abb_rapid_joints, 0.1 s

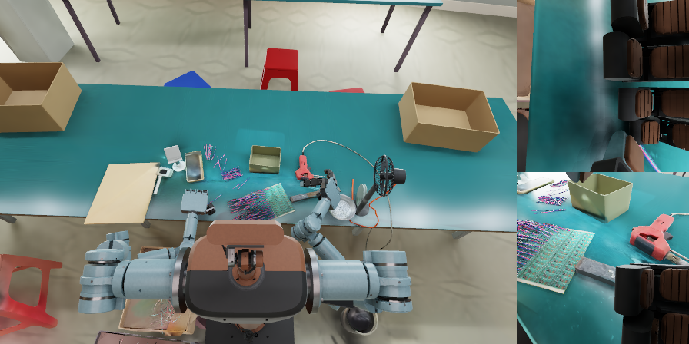R joints 107 -102 46 87 -62 -87 -65, 470 -276 127, 32 75 -58, -46 66 59, 144, tips -79 -43 124, -125 -203 92, -100 -216 87, -14 -82 62, 5 -92 53. L joints -109 -72 -12 81 -111 68 -103, 422 220 2, -2 2 -100, 93 36 -1, 0, tips -71 88 94, -66 99 99, -38 89 79, -12 82 62, 8 92 53. Camera -156 -18 1219, 53 -1 -85, 0 -100 2
T_ROB_R: MoveAbsJ [107.4,-102.1,46.5,86.8,-62.2,-86.8,-65.4], vmax, fine, tool0;
T_ROB_R: g_MoveTo 144.1;
T_ROB_R: Set_thumb [-78.9,-42.7,123.7];
T_ROB_R: Set_index [-124.8,-203.0,92.4];
T_ROB_R: Set_middle [-100.2,-216.5,86.5];
T_ROB_R: Set_ring [-14.1,-81.5,61.8];
T_ROB_R: Set_little [5.5,-91.8,52.8];
T_ROB_L: MoveAbsJ [-109.0,-71.9,-11.6,80.7,-111.4,68.5,-102.8], vmax, fine, tool0;
T_ROB_L: g_MoveTo 0.0;
T_ROB_L: Set_thumb [-71.4,88.2,93.6];
T_ROB_L: Set_index [-66.2,99.3,98.5];
T_ROB_L: Set_middle [-37.9,89.4,78.9];
T_ROB_L: Set_ring [-12.0,82.4,61.8];
T_ROB_L: Set_little [8.3,92.0,53.4];

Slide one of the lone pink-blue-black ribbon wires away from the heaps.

T_ROB_R: MoveAbsJ [107.9,-102.1,46.7,86.7,-61.0,-86.6,-66.1], vmax, fine, tool0;
T_ROB_R: g_MoveTo 144.7;
T_ROB_R: Set_thumb [-78.7,-42.7,123.7];
T_ROB_R: Set_middle [-100.5,-217.0,85.9];
T_ROB_R: Set_ring [-14.1,-81.5,61.7];
T_ROB_R: Set_little [5.5,-91.8,52.7];
T_ROB_L: MoveAbsJ [-109.5,-72.2,-11.7,79.1,-110.9,67.5,-103.9], vmax, fine, tool0;
T_ROB_L: Set_thumb [-71.0,87.6,94.1];
T_ROB_L: Set_index [-65.9,98.6,98.0];
T_ROB_L: Set_middle [-37.9,89.3,78.8];
T_ROB_L: Set_ring [-12.0,82.1,61.1];
T_ROB_L: Set_little [8.3,91.8,52.8];
